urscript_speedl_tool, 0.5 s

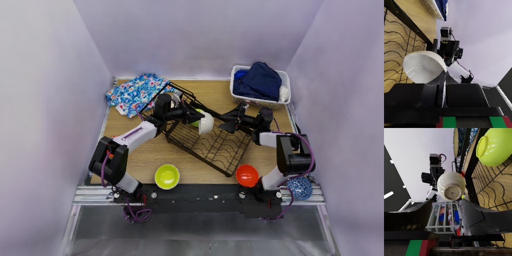R 151 754 470, -95 1 32, 0 100 -4, 82. L 49 715 474, 92 21 34, 18 -98 11, 5. Camera 949, 1 87 49, 100 -1 0

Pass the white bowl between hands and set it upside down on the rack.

speedl(in_tool([0.001, 0.000, -0.001, 0.00, 0.00, 0.00]), a=5) # right
rq_move(4) # right
speedl(in_tool([0.000, 0.001, 0.001, -0.01, 0.00, 0.00]), a=5) # left
rq_move(255) # left
